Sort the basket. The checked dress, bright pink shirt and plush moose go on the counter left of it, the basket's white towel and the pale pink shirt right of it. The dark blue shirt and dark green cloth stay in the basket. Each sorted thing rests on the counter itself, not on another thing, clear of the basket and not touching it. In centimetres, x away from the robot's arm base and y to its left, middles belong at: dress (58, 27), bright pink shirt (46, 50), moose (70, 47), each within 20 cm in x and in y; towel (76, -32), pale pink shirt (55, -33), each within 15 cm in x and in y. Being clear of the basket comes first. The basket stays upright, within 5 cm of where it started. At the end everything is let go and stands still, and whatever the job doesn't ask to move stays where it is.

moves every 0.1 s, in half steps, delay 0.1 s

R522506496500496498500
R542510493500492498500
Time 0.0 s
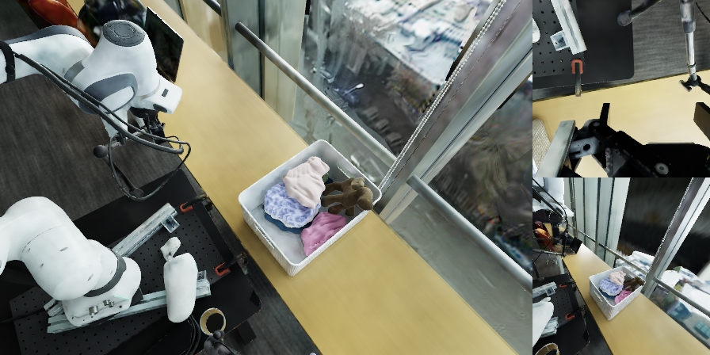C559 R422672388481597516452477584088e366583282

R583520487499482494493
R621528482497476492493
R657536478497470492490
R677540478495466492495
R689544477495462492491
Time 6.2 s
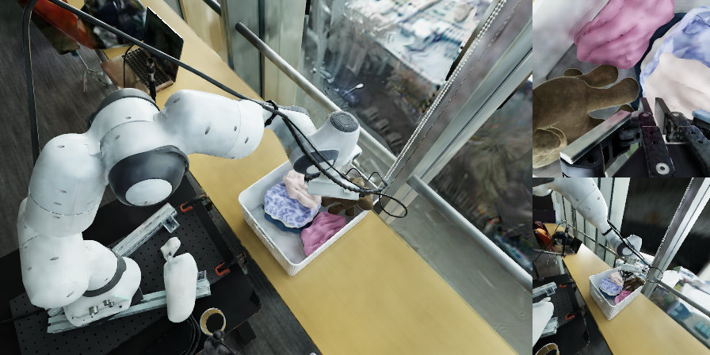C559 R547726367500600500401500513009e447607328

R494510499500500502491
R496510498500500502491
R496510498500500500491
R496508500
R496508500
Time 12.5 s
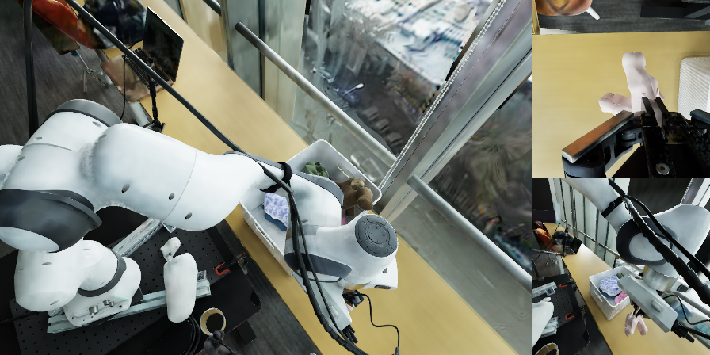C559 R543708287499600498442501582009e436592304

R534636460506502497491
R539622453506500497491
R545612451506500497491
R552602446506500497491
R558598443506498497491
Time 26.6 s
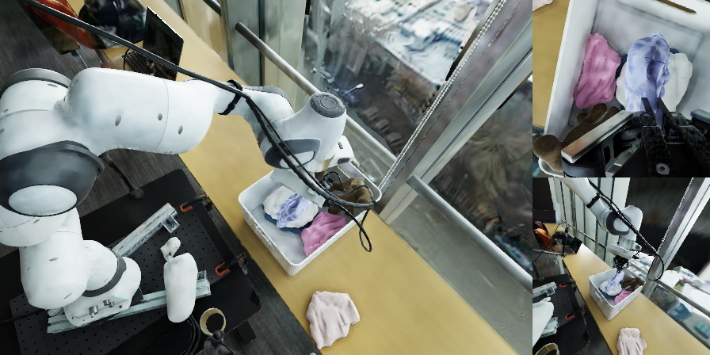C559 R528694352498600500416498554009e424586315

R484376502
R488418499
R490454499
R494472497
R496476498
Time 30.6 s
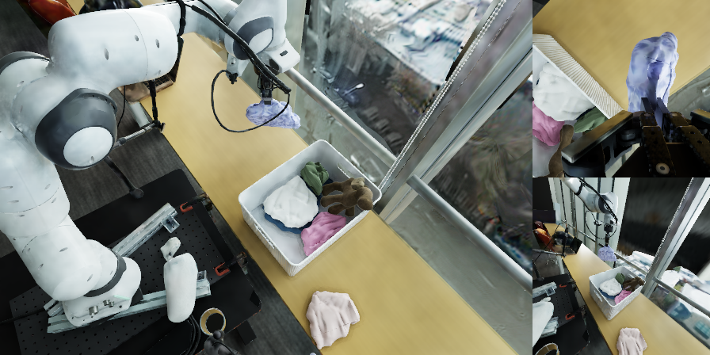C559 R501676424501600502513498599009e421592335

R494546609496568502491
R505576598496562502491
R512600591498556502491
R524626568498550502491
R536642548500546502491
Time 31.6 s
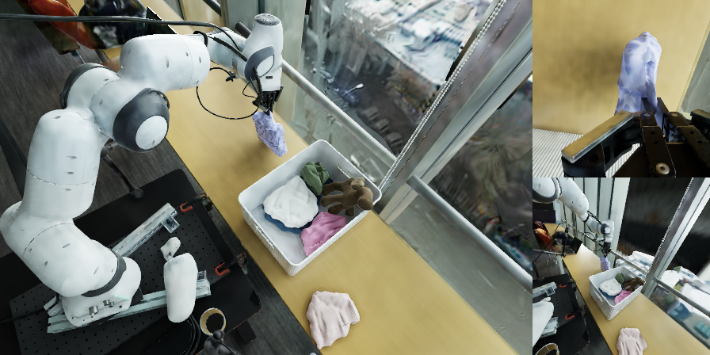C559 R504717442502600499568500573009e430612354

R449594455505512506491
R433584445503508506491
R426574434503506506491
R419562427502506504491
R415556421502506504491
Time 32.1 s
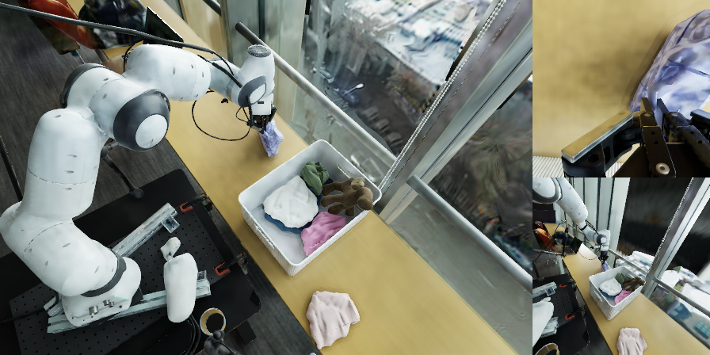C559 R497733436502600499570499571009e429611354

R415552421501506506491
R416554419499506508491
R436548433499508508523
R461530454501508506523
R481510476502506504522
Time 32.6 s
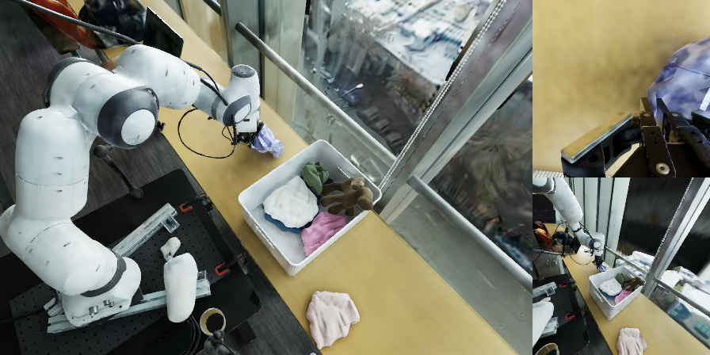C559 R486742426501600499570500571015e426606352

R488494487502506504513
R491490493504506504500
R489490493502506504500
R491494493
R493496495
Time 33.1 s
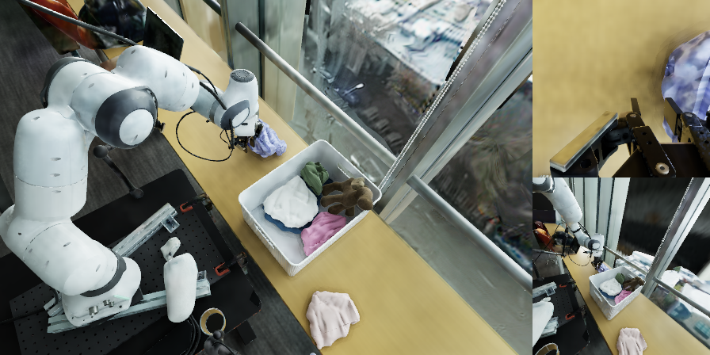C559 R484742424500600500572500569033e426605351

R496500496
hold
hold
hold
hold
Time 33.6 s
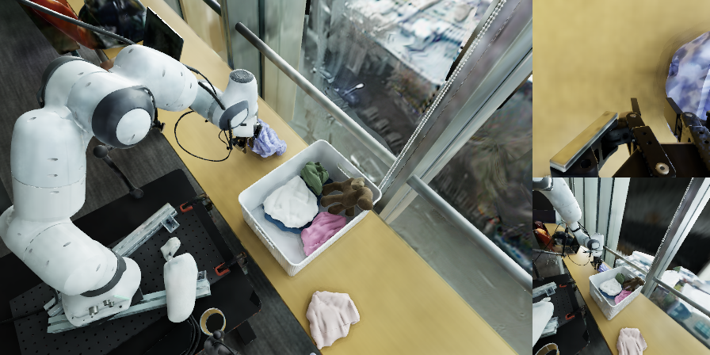C559 R484742424500600500573500569033e425604350

hold
hold
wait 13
R502480502
R500458500
R500420498
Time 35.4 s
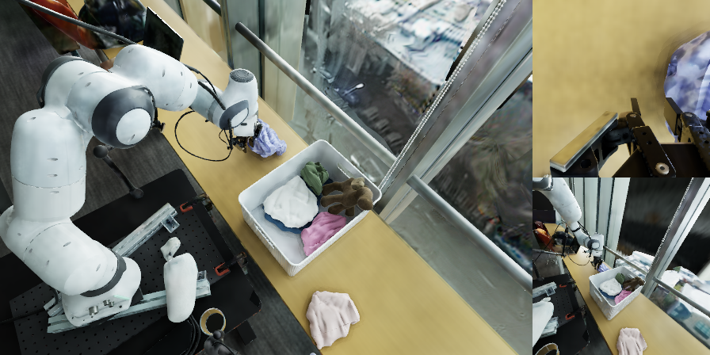C559 R484741424500600500572500569033e425604350

R495384494
R502348482
R511324471
R536328446498492500500
R556342425498486500500
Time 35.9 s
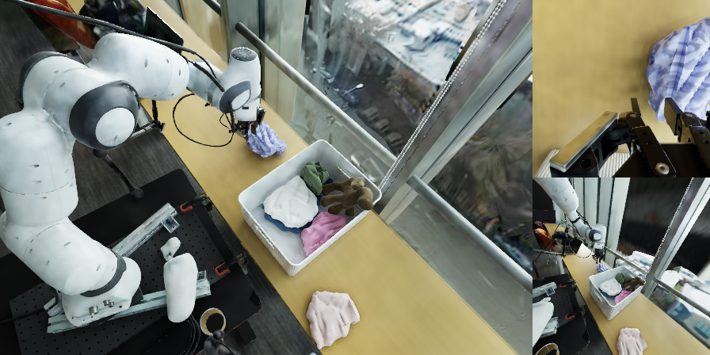C559 R487721425500600501572499569033e421597344

R584382402498474500506
R606418387496466500506
R621456380496464500508
R627480381496464502500
R628494385496464502506
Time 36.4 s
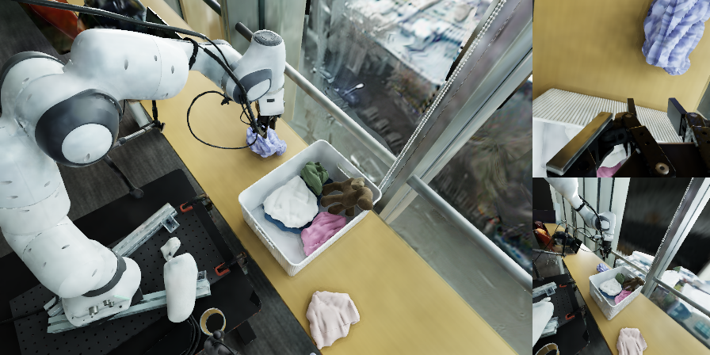C559 R508701406501600502557498582042e422592333

R629500391496464502500
R631504397496466502506
R632506401498466502500
R634510400498464504508
R636514400498462504500
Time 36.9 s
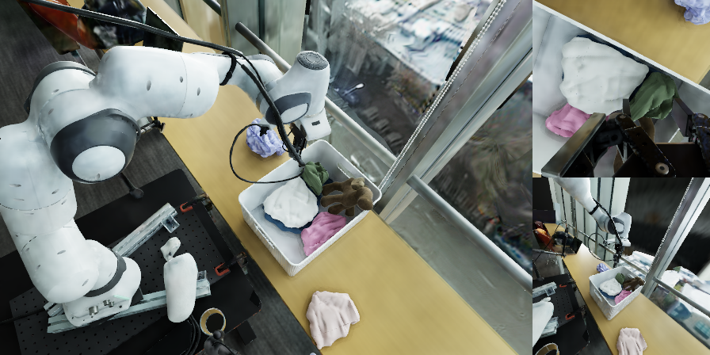C559 R530700387501600501539499592050e431595330

R632530405498462504507
R627544411498462502500
R605572430498474502500
R585592448498484504500
R555594474498492504500
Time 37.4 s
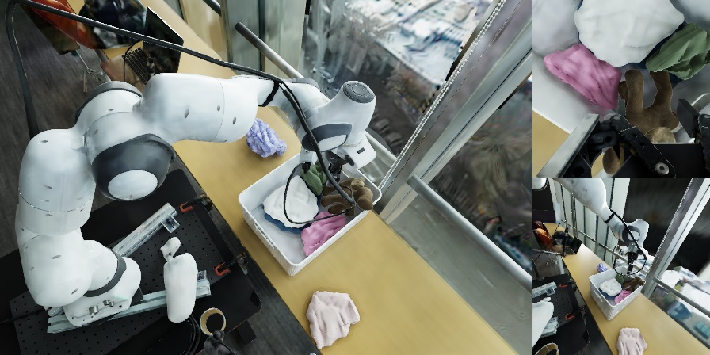C559 R552707369501600500518500598058e443604329

R535590490
R522558502
R515530504
R512506503
R510496501
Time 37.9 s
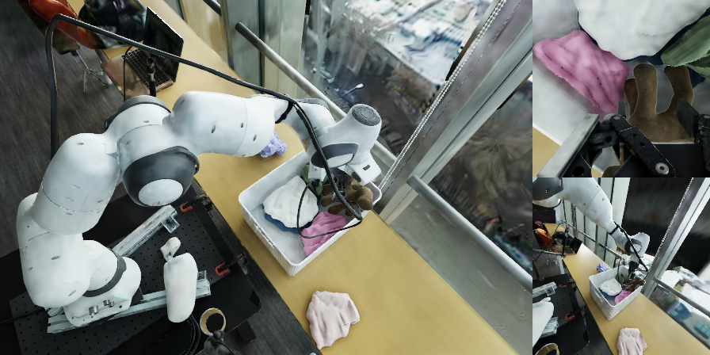C559 R556720366499600498515502599058e450613330

R508494499
R506498497
R504500498
R502502496
hold
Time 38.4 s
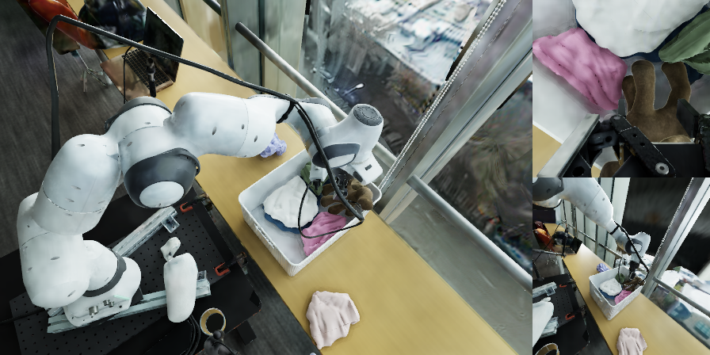C559 R557720366499600500516500599058e451613330

hold
hold
hold
hold
hold
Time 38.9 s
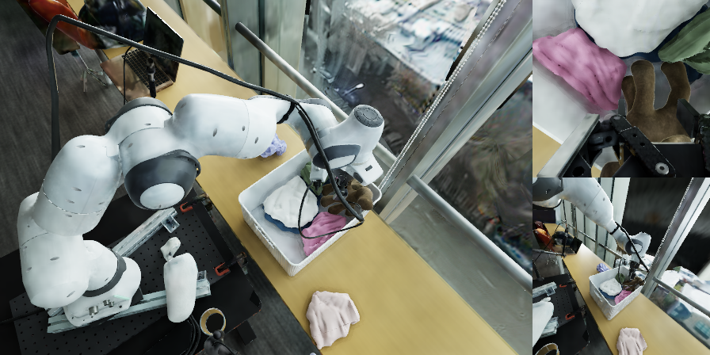C559 R557720366499600500516500599058e451614329

hold
R500520498
R502540498
R502560500
R500570500
R500570500
R500562500
R500554500
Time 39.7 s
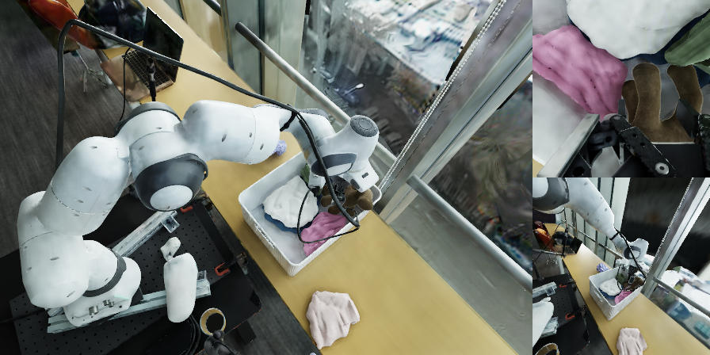C559 R558731366500600499516501599058e454618331

R500550500
R500548502
R500548502
R500534502
R502520502
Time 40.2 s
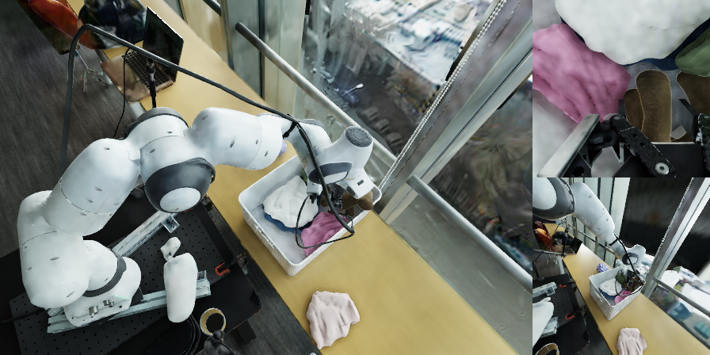C559 R557740366500600499515501599058e456622332

R502506504504500500460
R504498504504500500460
R502496504504500500460
R500496502502500502460
R500496502502500502464
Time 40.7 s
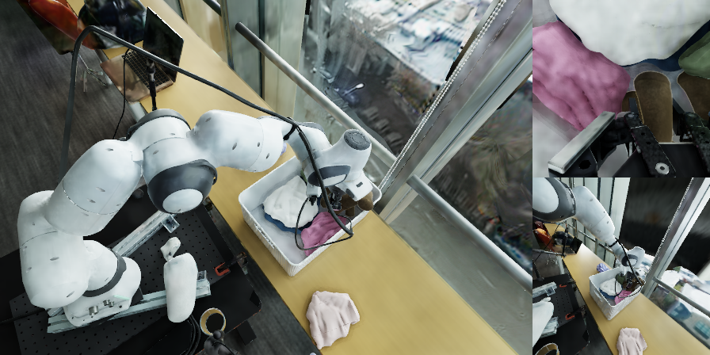C559 R558742366500600499515501599032e456623332

R500498502502500502472
R498498500502500502474
R498498500500500502474
R498498500500500502474
hold
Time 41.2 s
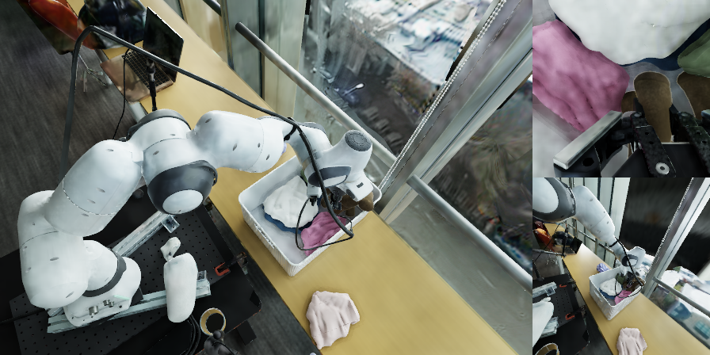C559 R558742366500600500515500599026e456623331

hold
hold
hold
R498478500
R500456500
R498422500
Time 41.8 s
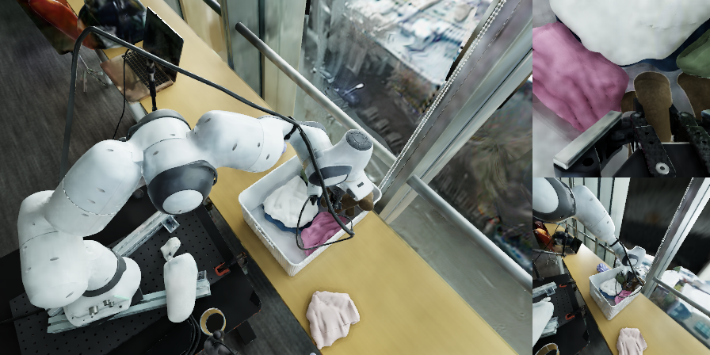C559 R558740367499600500515500599026e456622331

R496392498
R492368499
R486358500
R478354500
R470354499
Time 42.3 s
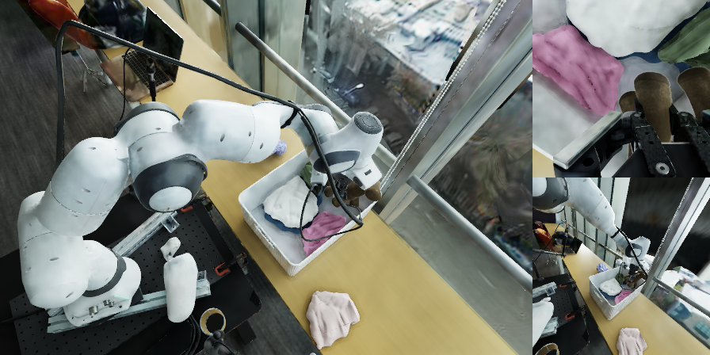C559 R558723368499600502515498599026e453616329

R462360500
R456364501494502499490
R458386499494502497490
R461406496492504497490
R469444489492504497490
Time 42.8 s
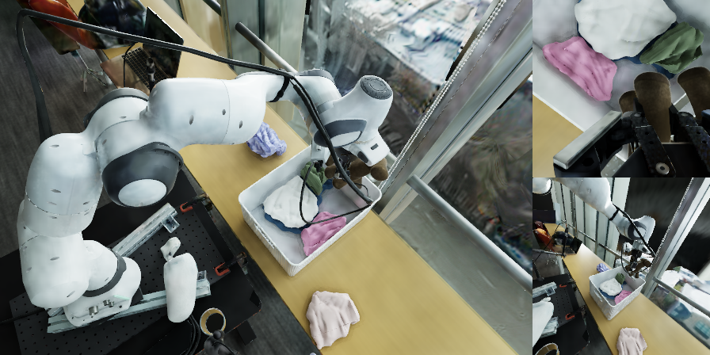C559 R554697371498600504513496599026e446606327

R476474485490506497490
R484496482490506497490
R488504481490506497490
R490504481489506495490
R492500483489506495490
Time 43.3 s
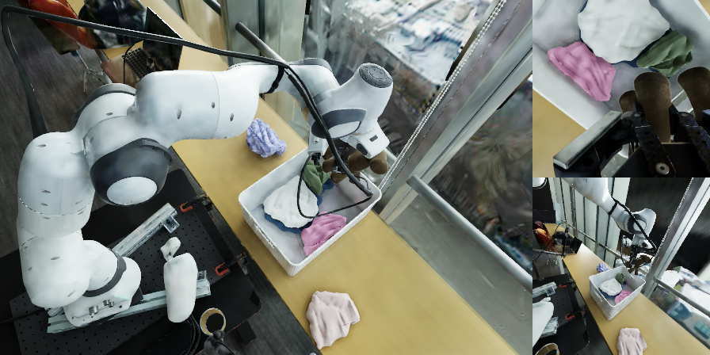C559 R552692371498600503513497599026e443602326

R493498489491506495490
R495496494496504496490
R500496498
hold
R504500498
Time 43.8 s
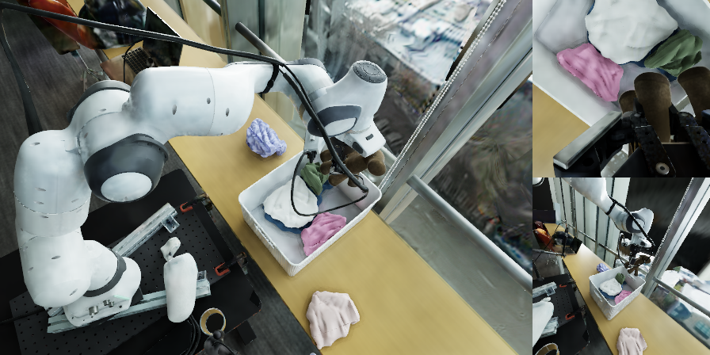C559 R550692369499600500515500599026e441601327

R504502500
hold
hold
hold
hold
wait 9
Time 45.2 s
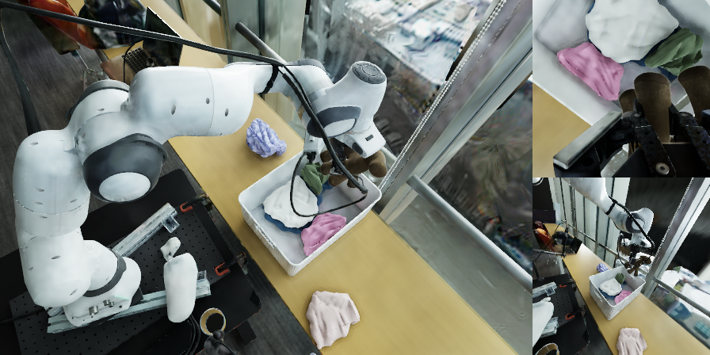C559 R550692369499600500515500599026e441601327

hold
hold
R486500516500498500490
R469500532500496500490
R438498557500492500490
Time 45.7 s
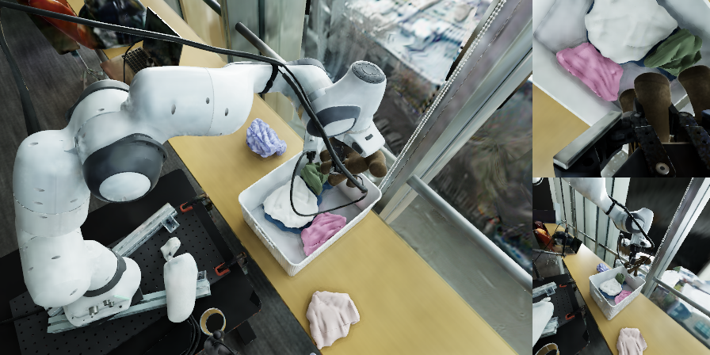C559 R550692371499600500514500599026e440601327

R412496576500488498490
R387492589498488498490
R370488593498488498490
R363486590498488498490
R363486584498488498490
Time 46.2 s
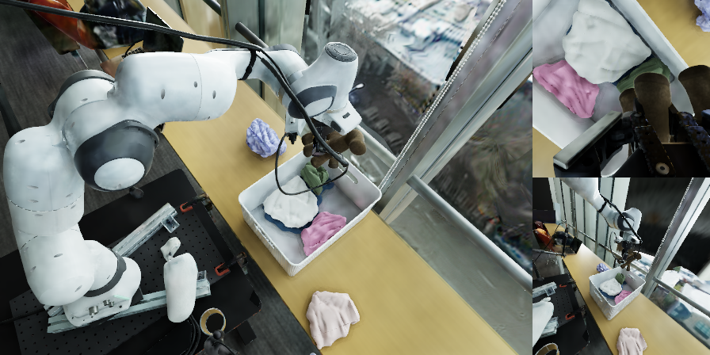C559 R536692388499600501506499600026e435598330

R366490579498488498490
R370492579498488498490
R374498583500488498490
R379500584500488498490
R383506588498490498490
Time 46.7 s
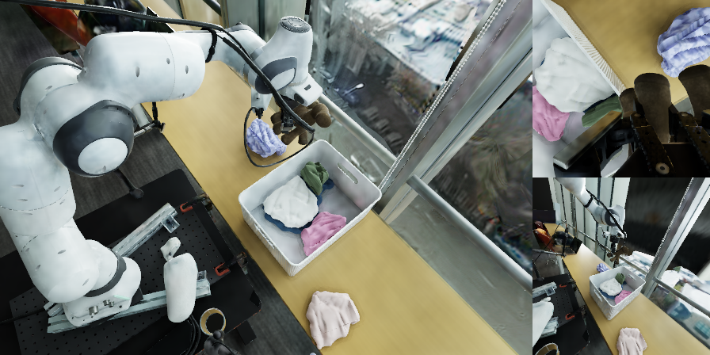C559 R512691410499600501494499600026e426593333

R387508589498490498490
R392512593498490496490
R396516596498490496490
R403524602498490496490
R409532607498488498490
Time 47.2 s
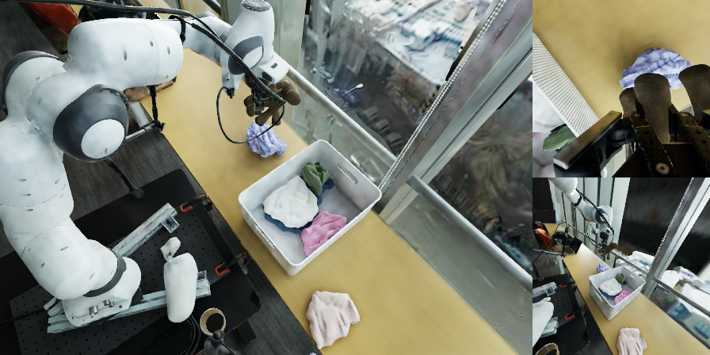C559 R490693430499600501485499599026e421594339

R418536614498488498490
R425538619498490498490
R429542623500490498490
R429544625498490498490
R431550624498488498490
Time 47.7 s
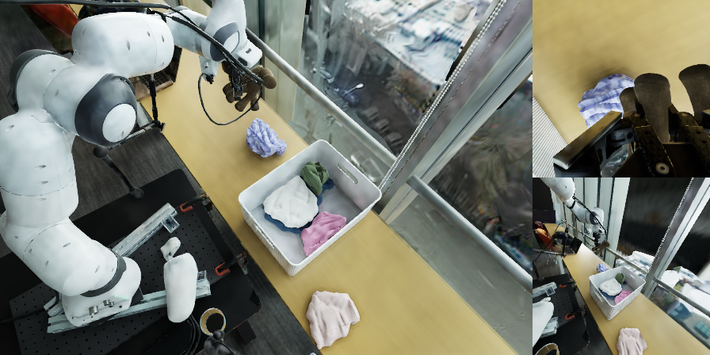C559 R473699452499600501475499597026e420600349

R432554626498486498490
R438562614496488498490
R443568603496490498490
R455580586494496499490
R466588570494500499490
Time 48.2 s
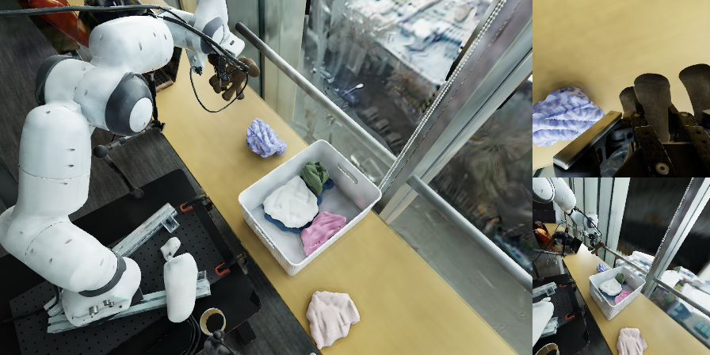C559 R460708471499600502467498594026e419612360

R481602546494502499490
R493610527496502498490
R504610514
R507604509
R507586507
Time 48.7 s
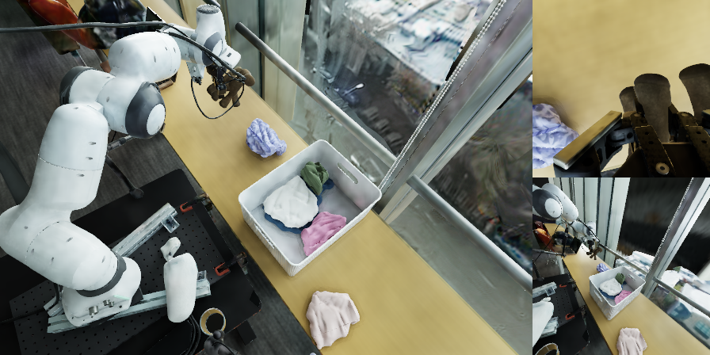C559 R456729478498600501466499594026e420625369

R507568505497504494490
R507556505497502494490
R506550503497502494490
R506536503499502494490
R506532501499502494490
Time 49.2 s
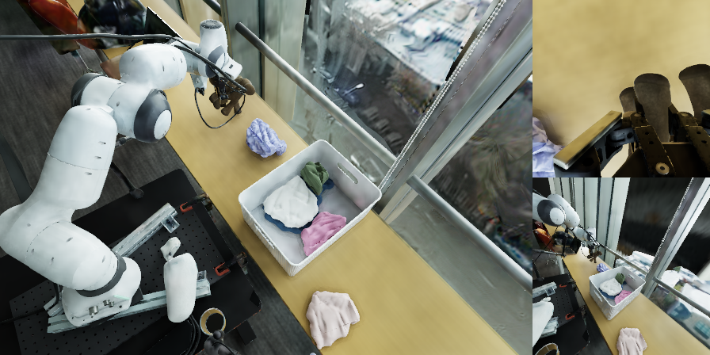C559 R456739479498600501466499594026e421631371

R506526499497502494532
R506522497497502494532
R506520495497502494532
R506518497497502494524
R504512498498502496515
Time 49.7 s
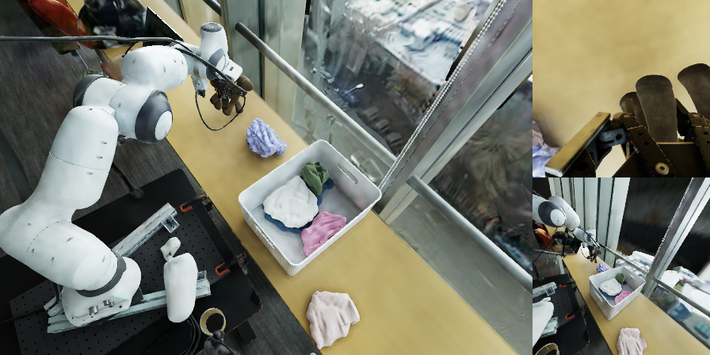C559 R457741478499600501466499594052e421633372

R500504500498502498506
hold
R500496500
R500496498
R500498496
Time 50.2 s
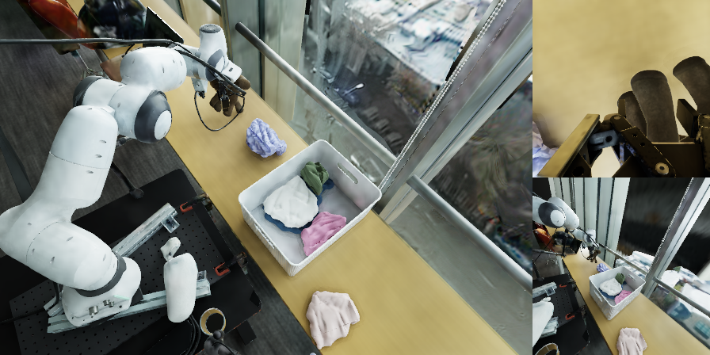C559 R457742479500600500467500594058e420634373

R499498494
R497500494
R497500494
R498500496
hold
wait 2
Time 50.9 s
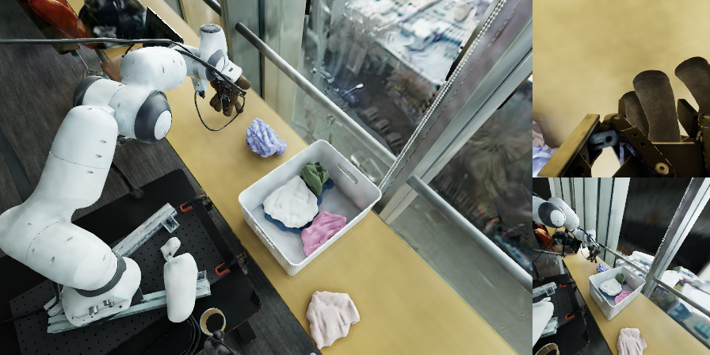C559 R457742478500600499467501594058e420633372

hold
R500476500
R500454500
R498412498
R496378496
R497342488
R496322480
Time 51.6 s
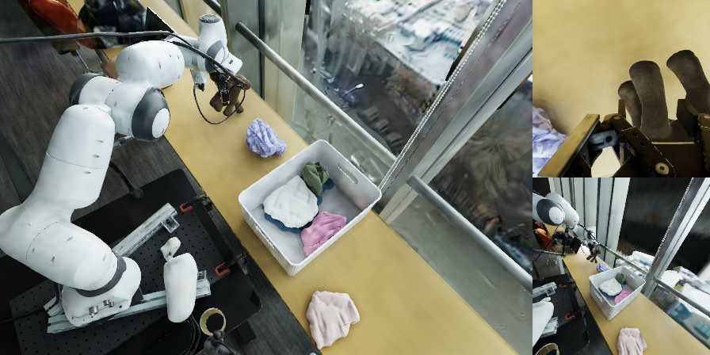C559 R458729479501600499467501595058e419628370

R507324453
R516334430
R536372389500504504500
R548404358501508506500
R555448331501508506494
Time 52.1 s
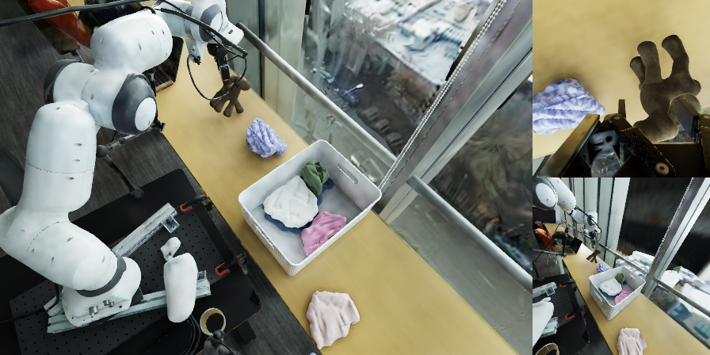C559 R465699471503600499471501596058e419612361

R558476316501508508494
R556496315503506506494
R554506317505506506500
R550510319506506503500
R548508321508506503500
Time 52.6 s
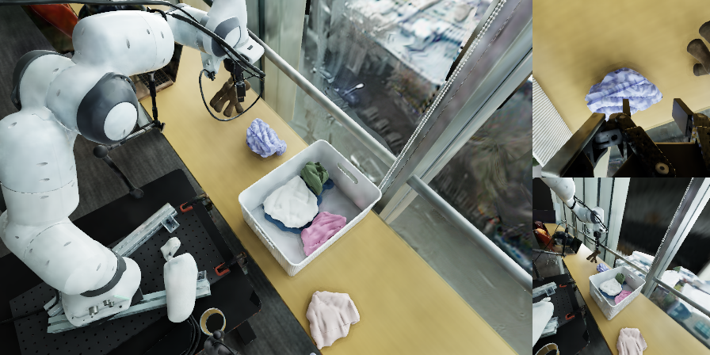C559 R481697440501600496479504598050e419597345

R549506325508506503500
R549504327508506503500
R551502331508506503493
R552504335510506501493
R554504339510506501494
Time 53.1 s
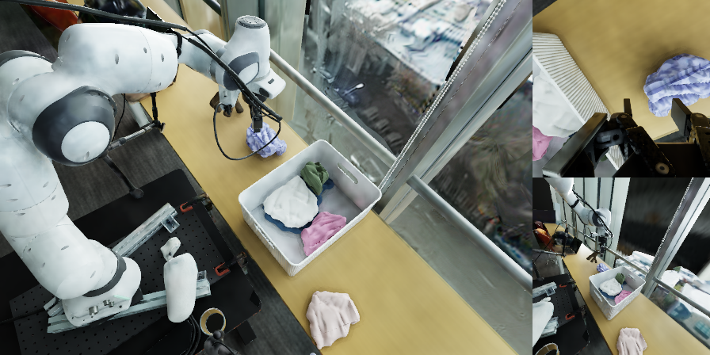C559 R496698408500600495487505599043e418589331

R555504341510506501500
R555504343510504501500
R557504347510504499500
R559506348510506499495
R560510350510506499495
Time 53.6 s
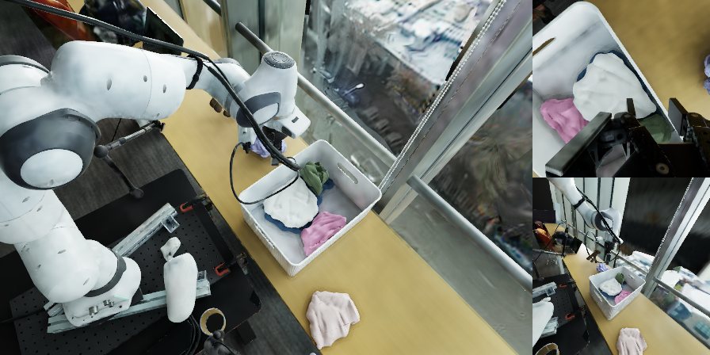C559 R510700377499600495494505600039e419586322

R559530359510508499494
R559548365510508499500
R550576390510504497500
R543598413510502497500
R532622442508498497500
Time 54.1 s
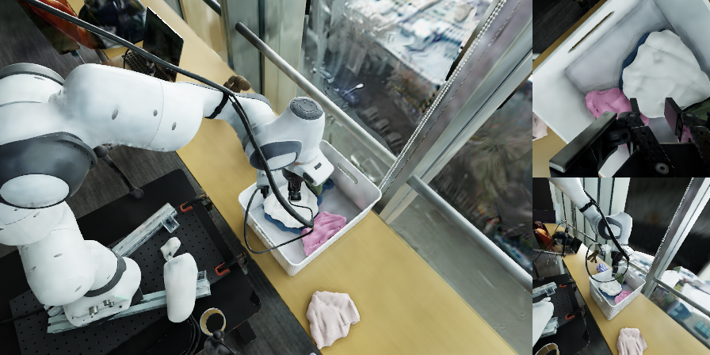C559 R522708351499600497501503600033e424587318

R524636463506496497500
R518642482506496497500
R513642492506496497500
R510624501506496497500
R508604503506496497500
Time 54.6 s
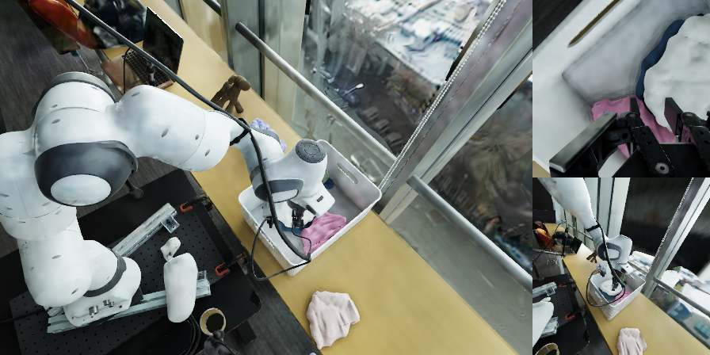C559 R524730345498600497501503600033e433593322

R509564507508496497500
R511530507508496495500
R513506507508496495500
R513496507508496495500
R511496507508496495500
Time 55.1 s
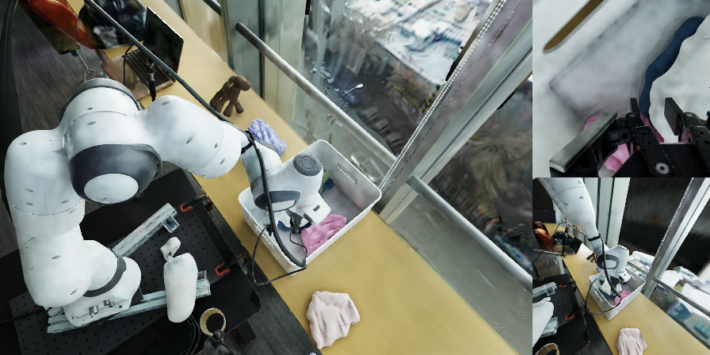C559 R524741345498600497501503600033e439598325

R509498505508496497500
R506498503506498497500
hold
hold
hold
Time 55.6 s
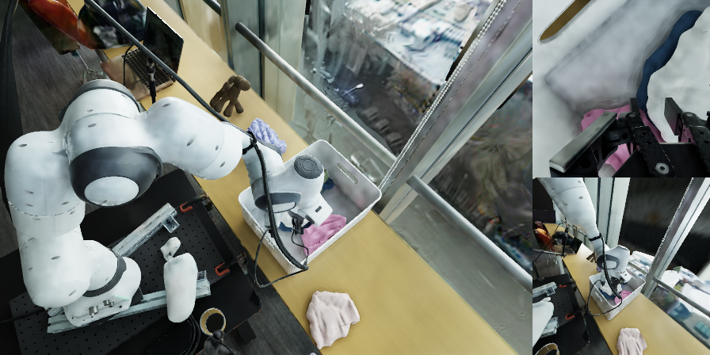C559 R525740346500600500500500600033e439598324

R496500500
R496500500
R496500498
R496500498
R496500498
R496500498
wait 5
R498502500
R496508502
R496512502500502500500
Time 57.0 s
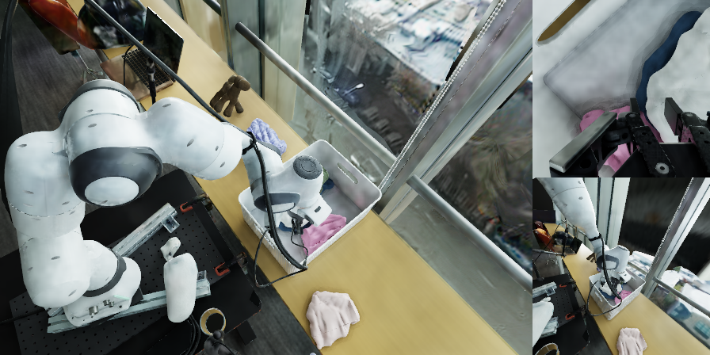C559 R525741346500600500500500600033e439598324

R496516504
R498520504500504500500
R500520504
R502524504
R504528504
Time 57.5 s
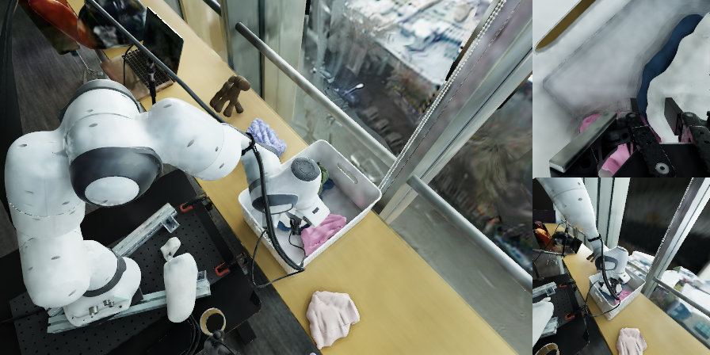C559 R524742346500600501500499600033e439599324

R504532504
R506534503
R506536503
R506538503
R504540504
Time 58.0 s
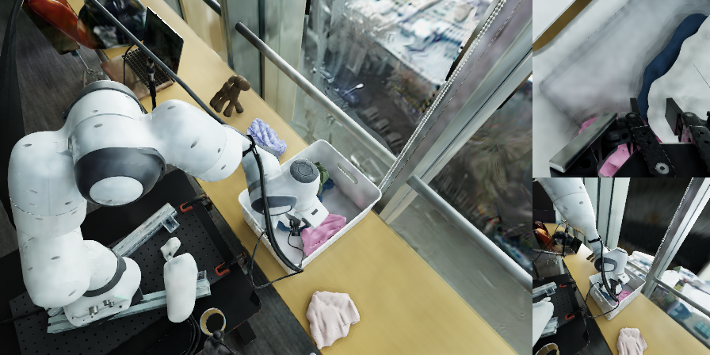C559 R524744346500600501501499600033e440599324

R500500500
R500500500500500500500
hold
hold
R498502500500500500467
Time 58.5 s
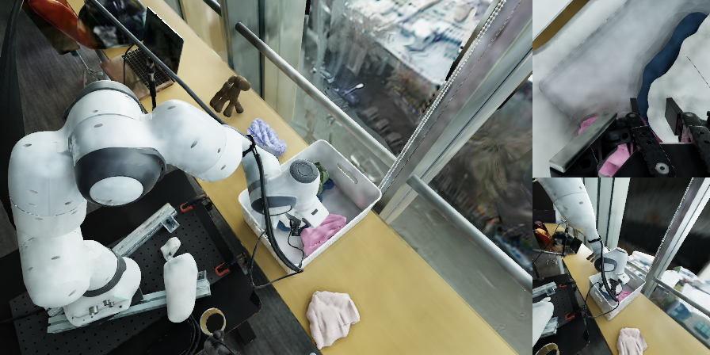C559 R524744346501600501501499600033e440599324

R498502500500500500466
R498502498500500500470
R498504498500500500479
R498504496500500500488
R498502498500500502491
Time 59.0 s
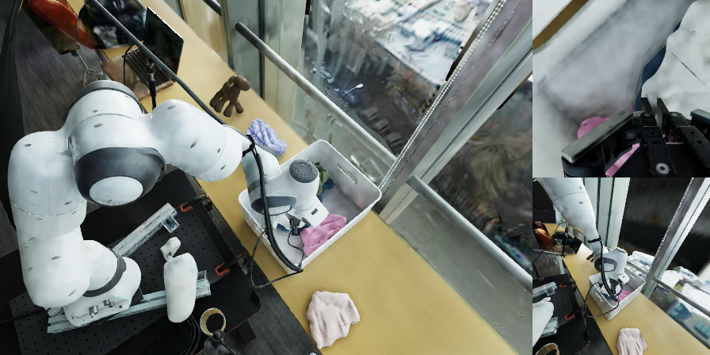C559 R524744346501600501501499600009e440599324

R500502498500500502491
R500502498500500502491
hold
hold
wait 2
R498456504
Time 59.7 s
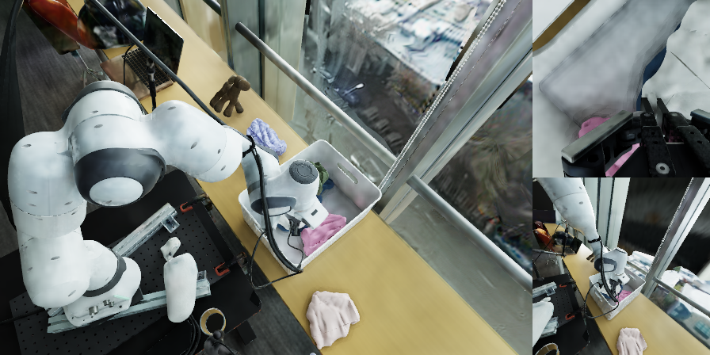C559 R524744346501600501501499600009e439598324

R499410508
R499364512
R504332516
R502316514
R499316512496500496491
